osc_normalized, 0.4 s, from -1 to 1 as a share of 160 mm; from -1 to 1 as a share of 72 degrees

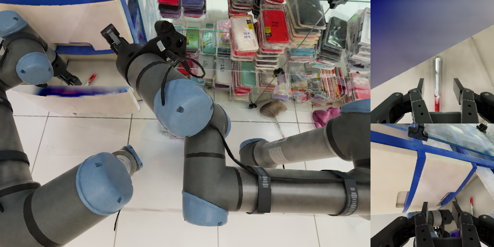R 313 143 582, 71 59 -39, -17 -39 -91, 40. L 372 436 263, 0 -1 -100, 43 90 -1, 49. Camera -4 -40 945, 33 1 -94, 6 -100 1

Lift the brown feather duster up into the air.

[0.000, 0.000, 0.000, 0.000, 0.000, 0.000, 0.09, -0.029, -0.010, 0.553, 0.000, 0.000, -0.003, -0.15]
